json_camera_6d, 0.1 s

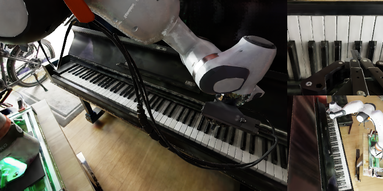R 278 122 561, 4 71 70, -84 -35 41, 1. Camera 530, -4 -72 -70
{"arm": {"position": [0.278, 0.122, 0.561], "rotation": [-0.533, 0.611, -0.584, -0.845, -0.349, 0.406], "gripper": 0.001}}

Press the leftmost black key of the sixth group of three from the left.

{"arm": {"position": [0.309, 0.136, 0.570], "rotation": [-0.529, 0.612, -0.588, -0.846, -0.331, 0.417], "gripper": 0.000}}
